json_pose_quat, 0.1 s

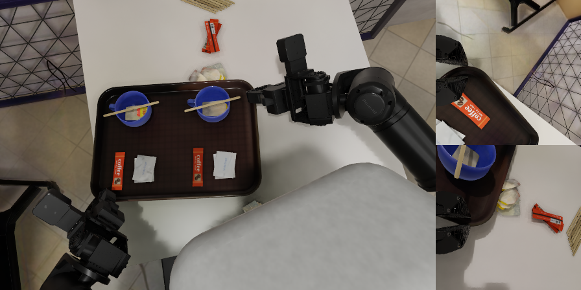R 442 -90 65, 44 35 -83, 27 -93 -25, 9. L 235 321 73, 47 27 -84, 63 -77 11, 15. Camera 163 45 875, 19 -3 -98, -16 -99 0
{"right": {"position": [0.442, -0.090, 0.065], "rotation": [0.157, -0.951, -0.100, -0.246], "gripper": 0.009}, "left": {"position": [0.235, 0.321, 0.073], "rotation": [0.045, -0.899, -0.334, -0.278], "gripper": 0.015}}

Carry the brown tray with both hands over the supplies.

{"right": {"position": [0.464, -0.061, 0.069], "rotation": [0.165, -0.945, -0.139, -0.248], "gripper": 0.000}, "left": {"position": [0.216, 0.331, 0.070], "rotation": [0.057, -0.887, -0.369, -0.273], "gripper": 0.000}}
